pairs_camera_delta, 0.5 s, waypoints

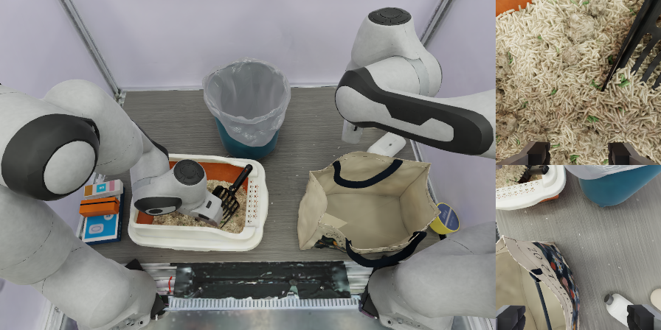R 253 -110 770, 4 52 86, 26 -83 49, 77. L -181 152 959, -16 48 86, 92 39 -5, 43. Camera 956, -3 -50 -86

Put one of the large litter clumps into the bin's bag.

R: position x=+0 y=+0 z=+0 grip=+1 | L: position x=+1 y=+24 z=+24 rotation rx=-4.8 ry=+7.3 rz=+1.4 grip=-1
